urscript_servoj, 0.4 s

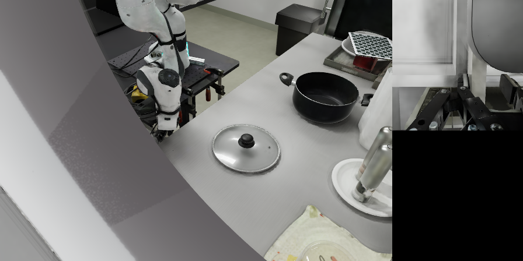R joints -68 40 9 -139 -54 162 -6, 217 -287 -56, -22 8 -97, 2 100 8, 43. Camera 891 -884 783, -49 57 -67, 76 65 0
servoj([-1.1904, 0.6896, 0.1649, -2.4337, -0.9418, 2.8349, -0.1010])
rq_move(125)

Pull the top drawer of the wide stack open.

servoj([-1.2161, 0.6573, 0.2173, -2.4850, -0.8959, 2.7994, -0.1337])
rq_move(129)
